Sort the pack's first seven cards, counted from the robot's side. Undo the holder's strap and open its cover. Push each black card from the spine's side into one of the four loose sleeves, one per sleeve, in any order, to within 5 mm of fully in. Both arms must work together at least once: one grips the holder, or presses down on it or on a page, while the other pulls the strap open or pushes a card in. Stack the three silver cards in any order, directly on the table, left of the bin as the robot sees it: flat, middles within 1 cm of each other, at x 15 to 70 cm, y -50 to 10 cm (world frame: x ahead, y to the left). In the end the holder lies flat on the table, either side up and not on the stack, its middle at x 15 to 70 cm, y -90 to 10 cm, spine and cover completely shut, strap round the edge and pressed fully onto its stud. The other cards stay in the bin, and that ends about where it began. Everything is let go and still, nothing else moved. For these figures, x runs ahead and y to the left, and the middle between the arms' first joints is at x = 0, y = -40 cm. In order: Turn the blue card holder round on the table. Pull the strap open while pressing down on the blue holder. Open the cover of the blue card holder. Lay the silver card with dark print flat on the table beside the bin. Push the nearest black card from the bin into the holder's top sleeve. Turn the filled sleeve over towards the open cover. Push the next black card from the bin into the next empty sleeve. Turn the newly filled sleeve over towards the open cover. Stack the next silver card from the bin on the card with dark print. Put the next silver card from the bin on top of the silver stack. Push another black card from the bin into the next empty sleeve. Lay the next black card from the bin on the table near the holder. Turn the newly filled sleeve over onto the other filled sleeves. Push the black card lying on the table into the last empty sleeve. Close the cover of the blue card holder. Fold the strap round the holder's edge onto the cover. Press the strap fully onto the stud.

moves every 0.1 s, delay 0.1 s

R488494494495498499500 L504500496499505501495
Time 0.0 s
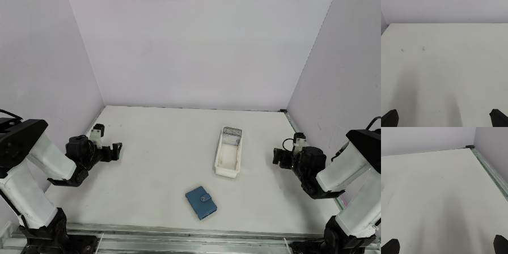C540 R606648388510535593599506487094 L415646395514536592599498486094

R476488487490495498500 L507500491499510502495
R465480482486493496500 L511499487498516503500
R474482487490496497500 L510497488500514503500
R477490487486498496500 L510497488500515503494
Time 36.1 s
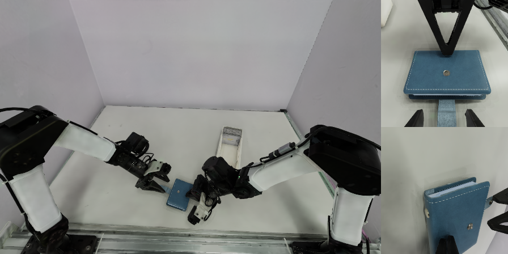C540 R500660341432571519432429519000 L480656348576563482474504403043

R503505499 L494510495496499503500
R503505499 L496508496497499502500
R503505499 L498505497
R503505499 L498503499
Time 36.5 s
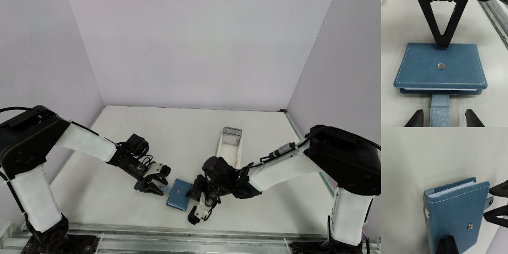C540 R500660341432571519432429519000 L478658346574565480475500403043

R503505499 L500500500
R503505499
R503505499
R503505499
R503505499 L501499501
R503505499 L496498505494496500500
R503505499 L491497509488492500500
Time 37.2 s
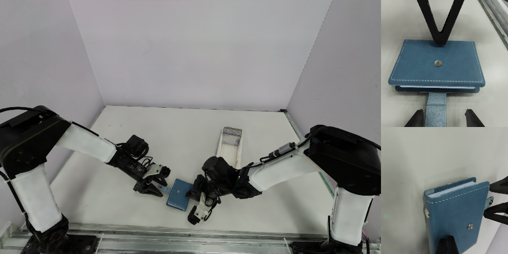C540 R500660341432571519432429519000 L478659346573565480475499403043

R504505499 L493496509482488501500
R503505499 L500493504478486500500
R503505499 L508490500476485499500
R503505499 L511488499476484498500
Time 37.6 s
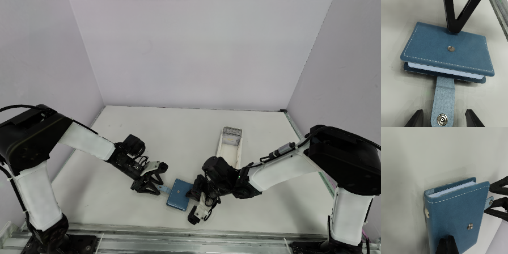C540 R500660341432571519432429519000 L474660348574565480492479403043

R503505499 L512489500475484498500
R503505499 L513489502475483498500
R503505499 L514490502475484498500
R503505499 L514489503476484498500
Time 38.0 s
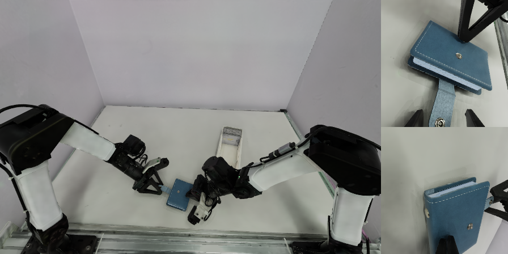C540 R500660341432571519432429519000 L476660348575562479510457410043

R503505499 L515488504476484497500
R503505499 L516488504476484497500
R504505499 L516488505476485497500
R503505499 L516489504476485498500
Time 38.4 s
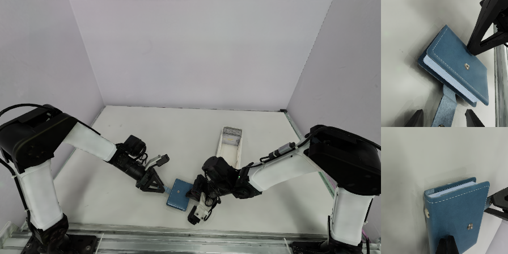C540 R500660341432571519432429519000 L477660349578559479525440424043

R503505499 L516489505476485498505
R503505499 L517488506476485498505
R503505499 L517490506476486498500
R503505499 L517492506475486499500
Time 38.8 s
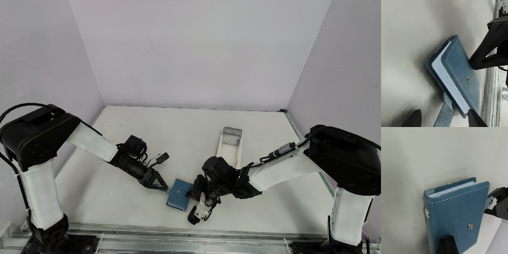C540 R500660341432571519432429519000 L479659350580555478537425445048

R503505499 L517492505475487499500
R503505499 L517493505475487500500
R503505499 L517494505475487500500
R503505499 L517495505475487501500
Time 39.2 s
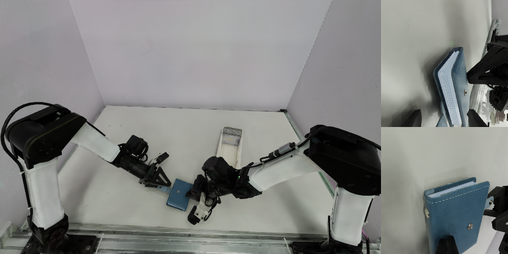C540 R500660341432571519432429519000 L481659351583551478545415471048

R503505499 L515498503482492500500
R503505499 L512501502490496499500
R503505499 L510501501496499499500
R503505499 L508500501
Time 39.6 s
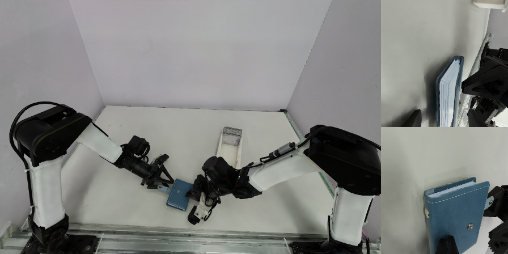C540 R500660341432571519432429519000 L484659352585548477546412488048

R503505499 L506501500
R503505499 L506501500
R503505499 L506501500
R503505499 L506501500
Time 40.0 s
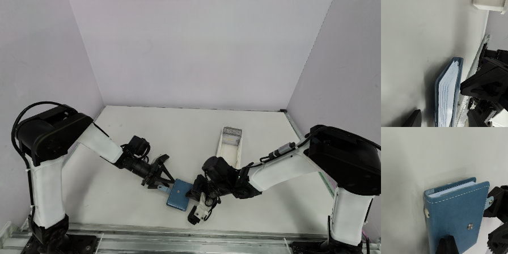C540 R500660341432571519432429519000 L484659352585547477546412489048

R503505499 L505501500
R503505499 L503501501
R503505499
R503505499
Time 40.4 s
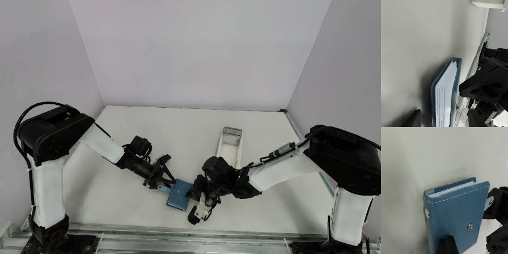C540 R500660341432571519432429519000 L485659352585547476546412488048

R503505499
R503505499
R503505498
R503505498
R504502501499502498500
R504500504499505498500
R504498504499505498500
R503495502499504498500
R499494504500504498500
R495493505500503498500
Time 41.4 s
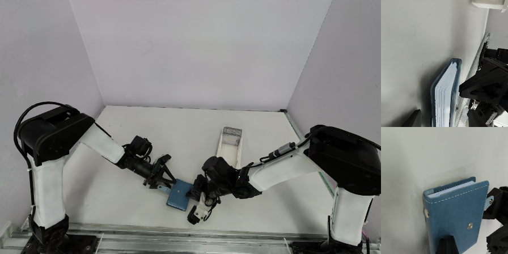C540 R500660341432571519432430521000 L485659352585547476546412488048

R493495507500504499500
R490496507501503499500
R489496508502503501500
R489498508502503501500
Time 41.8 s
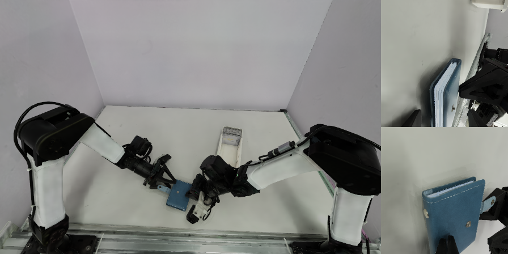C540 R499660342434573518430432522000 L485659352585547476546412488048

R491501507502503501500
R491502507502503502500
R491503507502503502500
R491503507502503502500
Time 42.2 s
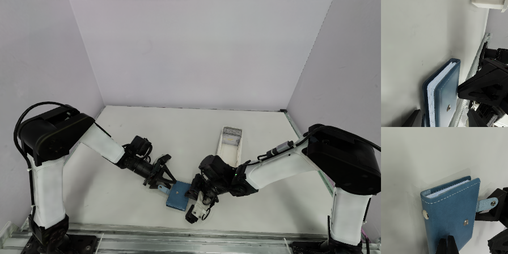C540 R499660342434573518430432522000 L485659352585547476546412488048

R491503507502503502500
R492503506502503501500
R492503506502503501500
R493503506502503501500
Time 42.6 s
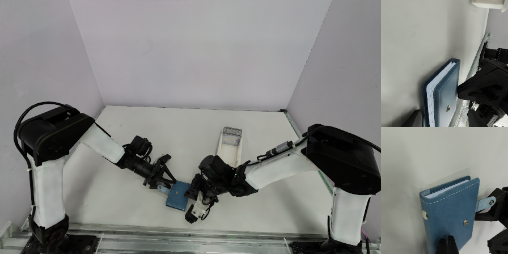C540 R498660342434573519431432523000 L485659352585547476546412488048

R493503506502503501500
R493503506502502501500
R493503506502502501500
R493503506502502501500
R493503506502502501500
R493502506502502501500 L502497497
R493502506502502501500 L503494495500501500500
R493502506502502501500 L506493494
R493502506502503501500 L510493493
R493502506502503501500 L511493493
R493502506502502501500 L512494494
R493502506502502501500 L510493496
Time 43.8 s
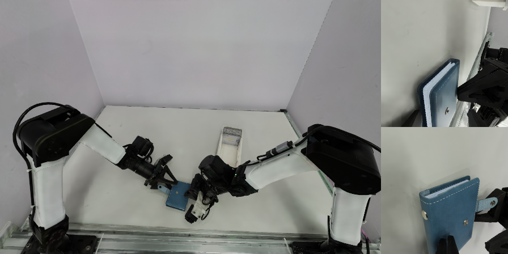C540 R498660342434573519431432523000 L487659351584549476547413487048

R493502506502502501500 L511493495
R493502506502502501500 L510492495
R493502506502502501500 L508491495
R493502506502502501500 L507489495
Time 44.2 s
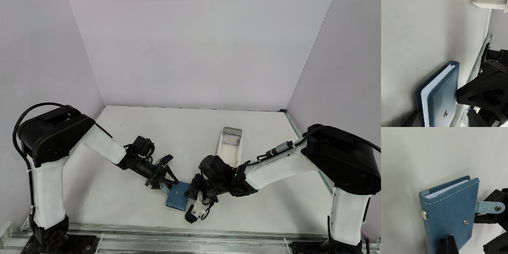C540 R498660342434573519431431523000 L487659351584550477548413487048

R493502506502502501500 L508488495499502498500
R493496506502502501500 L508486494499502498500
R493491506502502501500 L508483494499502497500
R493486506502502501500 L509481494500502497500
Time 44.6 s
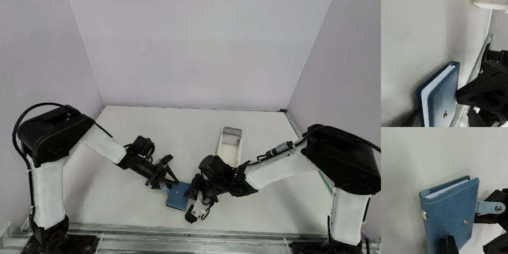C540 R498660342434573518430432523000 L488659351583551477549414488048

R493483506502502501500 L511479493499502496500
R504474502503502502500 L512476493499502496500
R516465499503502502500 L513474492499503495500
R518463498503502503500 L513474492499503494500
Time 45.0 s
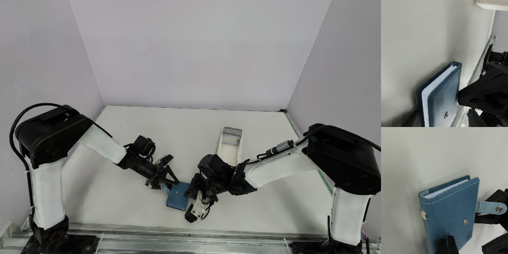C540 R501660341437576518428435524000 L488659350582553477551415489048

R520454497504502505500 L513472496500502493500
R511440501506501511500 L513471499501501493500
R507430505508501515500 L514469499501501493500
R504431522508508515514 L517466497502502493500
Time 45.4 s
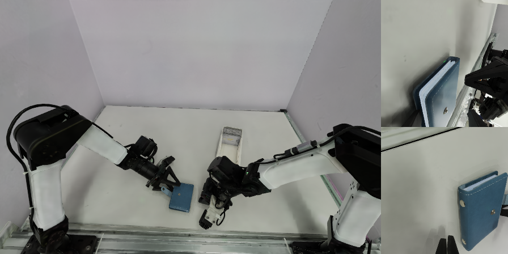C540 R514657336446583515422444527000 L489658348581553476552415490048

R503439538507515514506 L519464496502502493500
R496453537506513512505 L517467498502502493500
R495456544505517512500 L519467496502501493500
R491449549506520513500 L520467495501501493500
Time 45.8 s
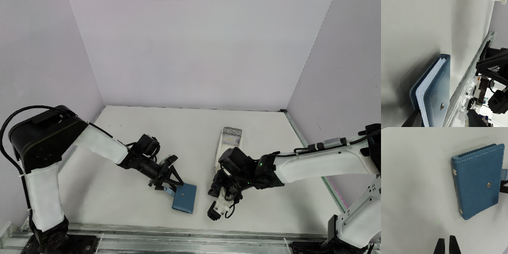C540 R523654341452585520424448539003 L493654347581553475552415489048

R484446546508517515500 L518469496501501493500
R479446540510513516500 L516470498502501492500
R482450542509514515505 L518470499502500492500
R488450550508519514505 L523468496502500492500
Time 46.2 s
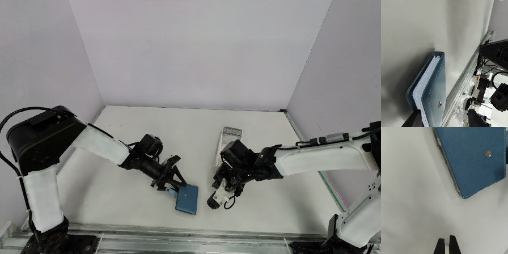C540 R526652348457587525429450550004 L495653345581554475553416490048

R485449549509517515500 L523468496503501492500
R482452542510513515500 L521468499504501491500
R485455542509514513500 L525468500505501492500
R490455551508519512500 L530469497505500494500
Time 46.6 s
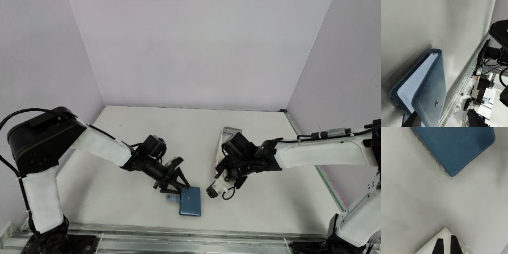C540 R529650354462588530436452560005 L499652343580555475554416490048

R488453552509518513500 L530470496505501494500
R491453557510521513505 L532476494504501496500
R494455557509522511505 L532483495504500499500
R491456551510518512500 L527486496
